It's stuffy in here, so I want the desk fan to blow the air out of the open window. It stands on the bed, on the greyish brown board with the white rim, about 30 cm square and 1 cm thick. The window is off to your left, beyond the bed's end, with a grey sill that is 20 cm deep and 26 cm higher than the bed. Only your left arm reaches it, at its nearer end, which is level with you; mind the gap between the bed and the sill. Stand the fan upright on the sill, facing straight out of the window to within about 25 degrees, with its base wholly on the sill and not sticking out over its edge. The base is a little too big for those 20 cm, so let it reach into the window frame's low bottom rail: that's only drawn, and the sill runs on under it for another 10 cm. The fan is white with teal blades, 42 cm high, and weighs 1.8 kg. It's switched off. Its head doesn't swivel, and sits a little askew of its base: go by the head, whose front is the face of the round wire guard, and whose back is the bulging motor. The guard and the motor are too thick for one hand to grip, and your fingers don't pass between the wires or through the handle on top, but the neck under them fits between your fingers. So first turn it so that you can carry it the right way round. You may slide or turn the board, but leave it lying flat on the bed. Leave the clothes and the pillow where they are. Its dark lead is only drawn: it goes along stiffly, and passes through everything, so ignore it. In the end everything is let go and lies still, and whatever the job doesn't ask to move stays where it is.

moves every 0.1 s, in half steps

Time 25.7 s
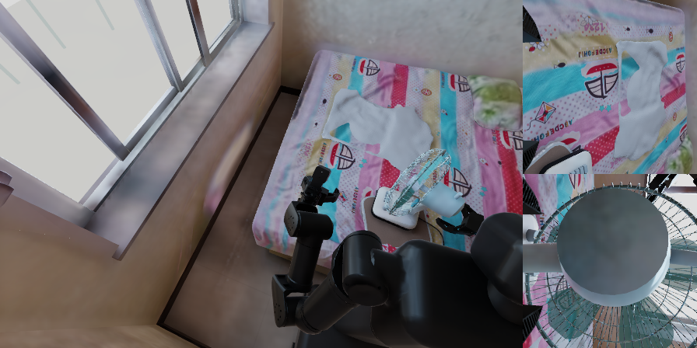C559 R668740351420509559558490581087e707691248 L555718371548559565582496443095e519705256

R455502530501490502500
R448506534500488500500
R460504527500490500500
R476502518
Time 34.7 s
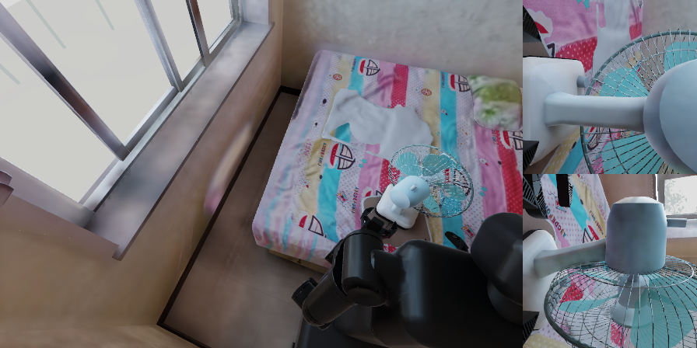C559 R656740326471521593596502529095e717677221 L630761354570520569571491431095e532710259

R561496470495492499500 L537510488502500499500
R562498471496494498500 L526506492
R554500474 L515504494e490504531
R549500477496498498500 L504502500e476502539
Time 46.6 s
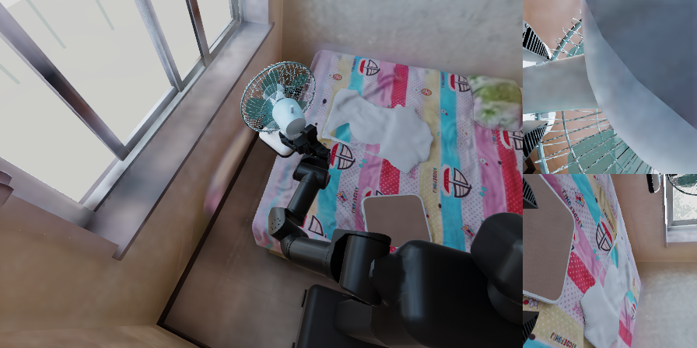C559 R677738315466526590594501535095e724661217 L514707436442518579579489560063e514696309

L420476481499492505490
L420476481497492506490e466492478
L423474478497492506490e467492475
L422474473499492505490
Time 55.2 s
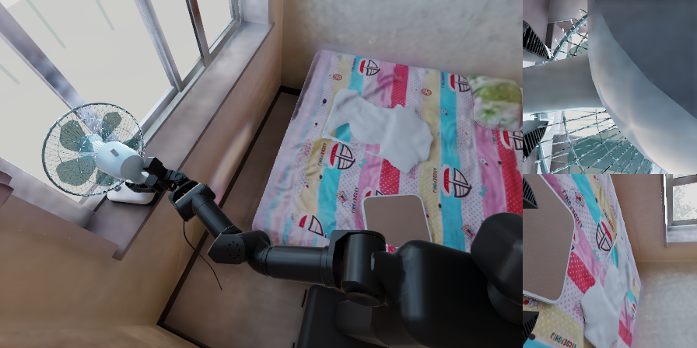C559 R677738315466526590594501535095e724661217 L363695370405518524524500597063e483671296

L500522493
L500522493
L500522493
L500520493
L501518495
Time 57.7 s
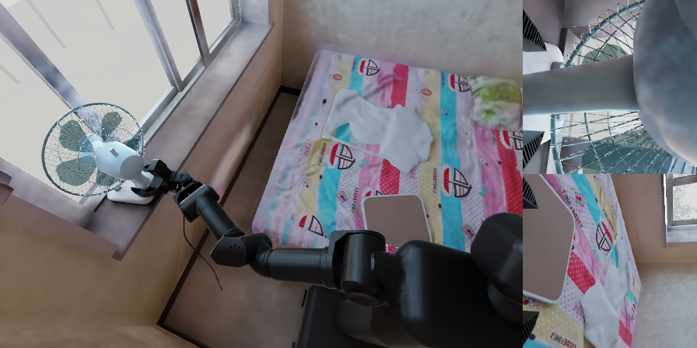C559 R677738315466526590594501535095e724661217 L367699368404520520519498598081e485674295

L531512505506492499500
L521502509
L508494507503500501460
L499490503501500502460
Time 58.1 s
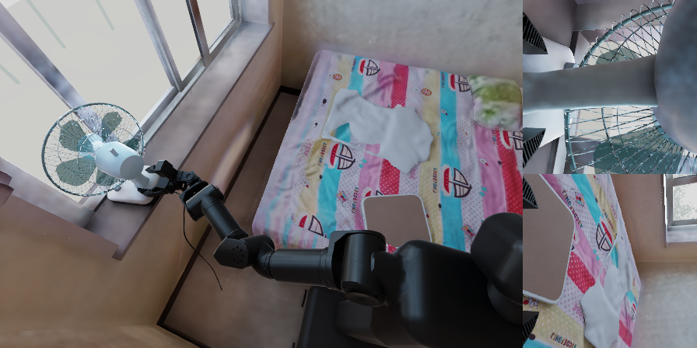C559 R677738315466526590594501535095e724661217 L370701369404520518517496598071e486677295

L498490504501500502460
L498492501501500502460
L498492501501500502460
L498492501501500502460
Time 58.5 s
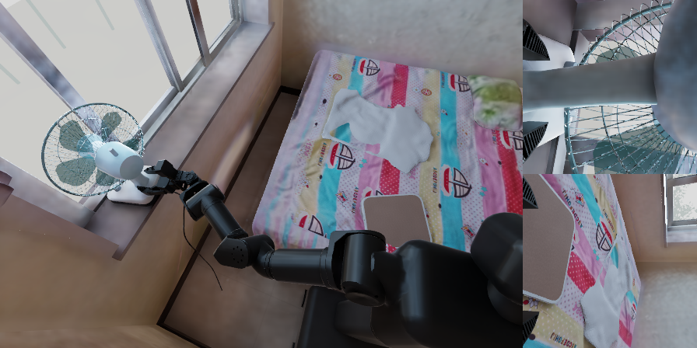C559 R677738315466526590594501535095e724661217 L370701369404520518517495598065e486676295

L496492500
L492492502
L488494503
L484494505501502502490
L484494505
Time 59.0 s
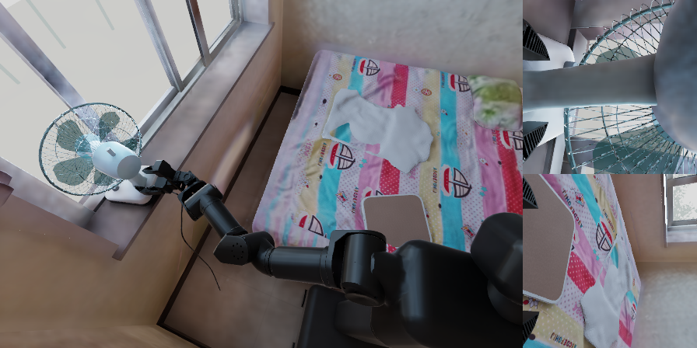C559 R677738315466526590594501535095e724661217 L368701370404520518518495598065e486675297

L486494504500502500490
L486494504
L488494503
L489494504501502502490
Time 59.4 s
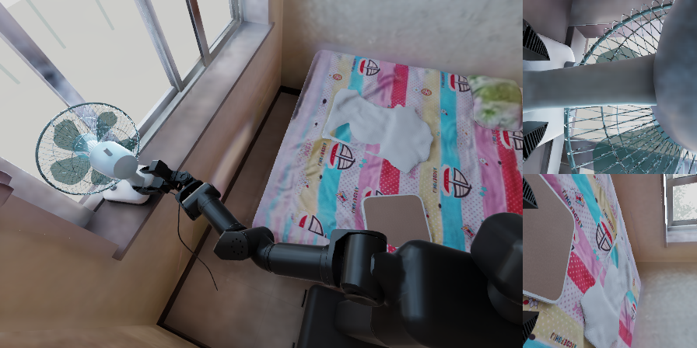C559 R677738315466526590594501535095e724661217 L366701370404520519519495598065e486673300

L487494505
L490494503
L497494502
L498494501
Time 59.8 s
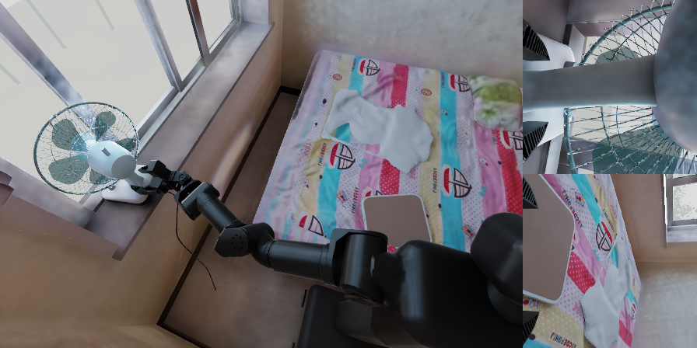C559 R677738315466526590594501535095e724661217 L364701370404520520519495598065e486672302

L498494501
L498494501
L498494501
L498494501
L499494503
L501494502
L500494500
L501496502
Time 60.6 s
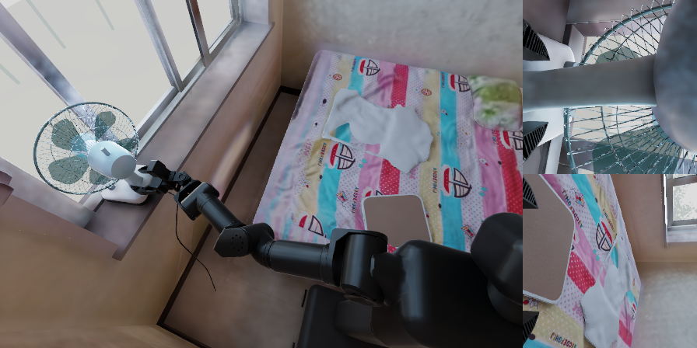C559 R677738315466526590594501535095e724661217 L364701370404520520519495598065e486672302

L499496503
hold
hold
hold
hold
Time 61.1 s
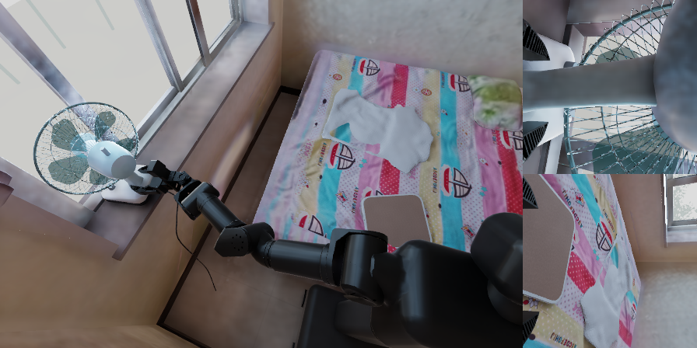C559 R677738315466526590594501535095e724661217 L364701370404520520519495598065e486672302

L500498500498502501530
L500498500498502501530
L501500502500500500527
L502520496500500496514
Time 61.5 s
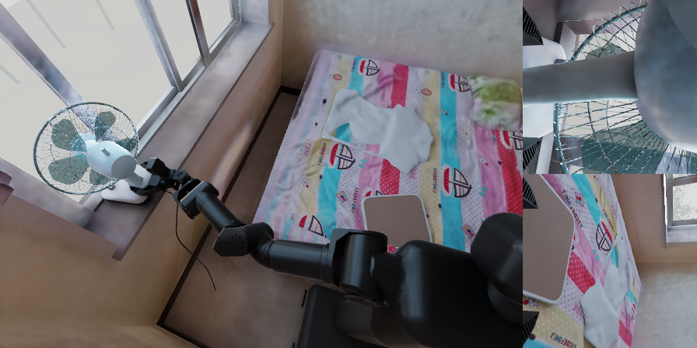C559 R677738315466526590594501535095e724661217 L364698371404518521520495598093e486671302

L502520496
L502514496
L502506499
hold
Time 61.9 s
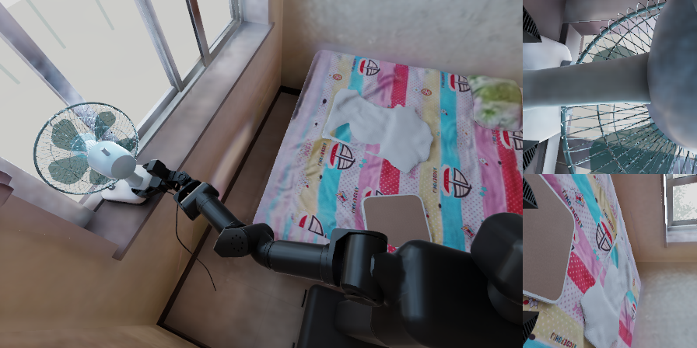C559 R677738315466526590594501535095e724661217 L364700370404519521520495598094e486672300

L525496495
L550490490
L564486486
L566480487
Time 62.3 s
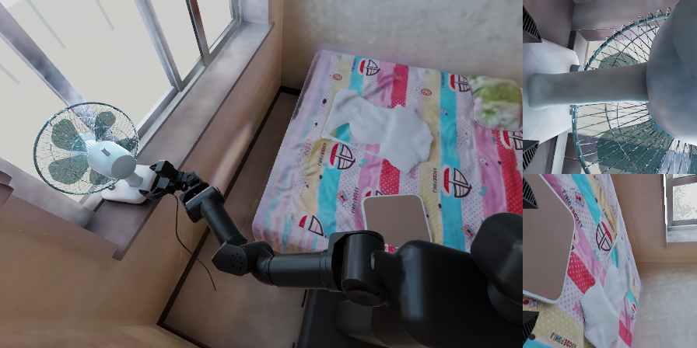C559 R677738315466526590594501535095e724661217 L374699368404520520519495598094e485678289

L560482491
L555484491
L551486492
L544490493
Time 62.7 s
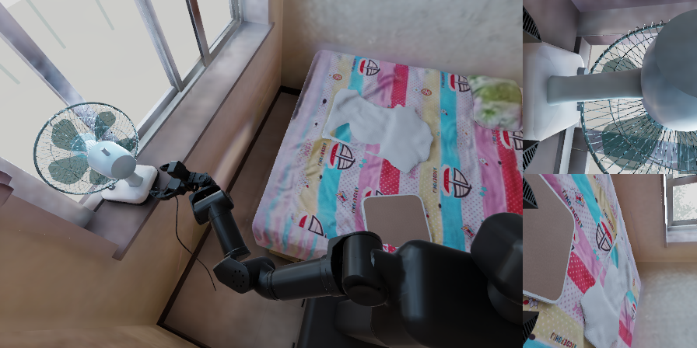C559 R677738315466526590594501535095e724661217 L384696366404519520520495598094e486682280

L536490495
L525494495
L520494495
L519496496e509512492
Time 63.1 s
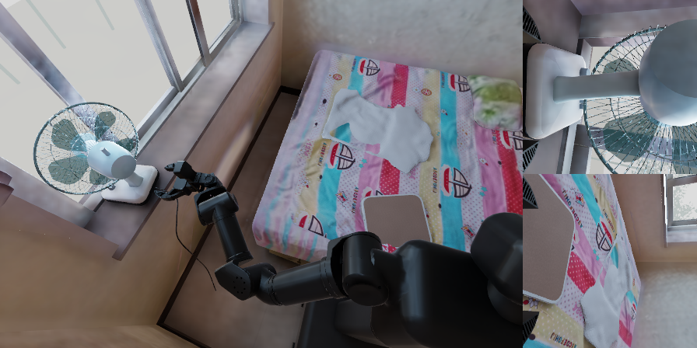C559 R677738315466526590594501535095e724661217 L390695365404519521520495598094e488684275

L517496497e509512495
L512496497
L511494498
L512498497
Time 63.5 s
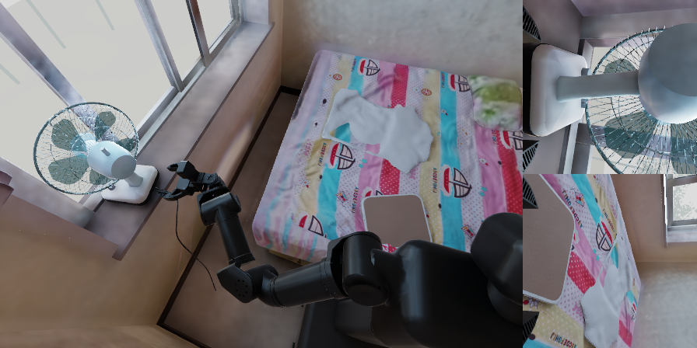C559 R677738315466526590594501535095e724661217 L393694364404519521520495598094e489685274

L512498497
L510498497
L504498500
hold
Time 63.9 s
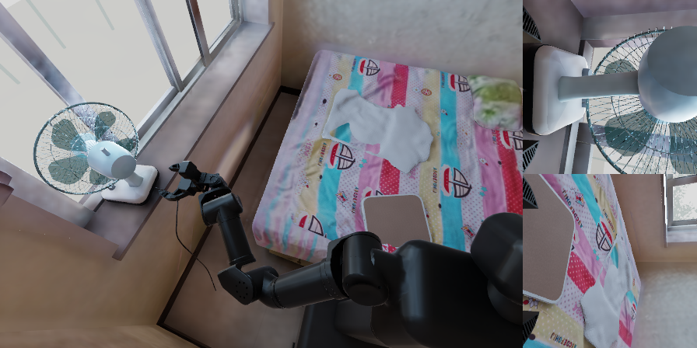C559 R677738315466526590594501535095e724661217 L394694364404519521520495598094e489686273

hold
hold
hold
hold
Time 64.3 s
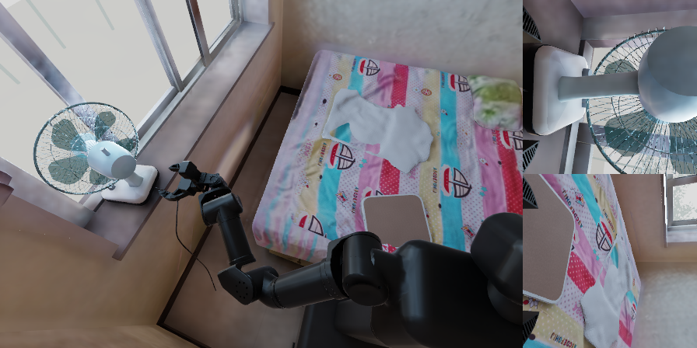C559 R677738315466526590594501535095e724661217 L394694364404519521520495598094e489686273

hold
hold
hold
hold
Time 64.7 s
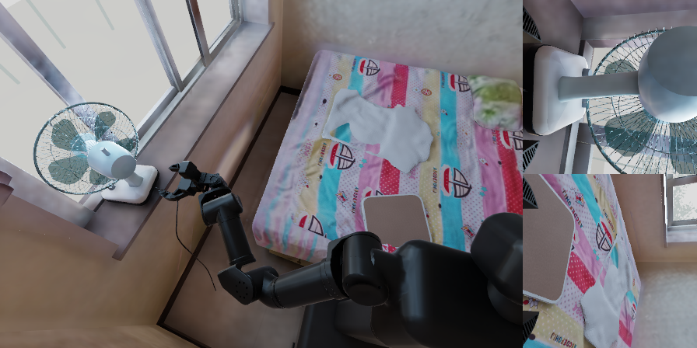C559 R677738315466526590594501535095e724661217 L394694364404519521520495598094e489686273

hold
hold
hold
hold
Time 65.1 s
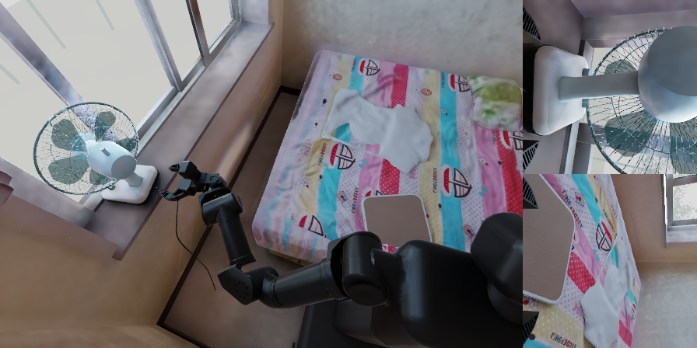C559 R677738315466526590594501535095e724661217 L394694364404519521520495598094e489686273

done
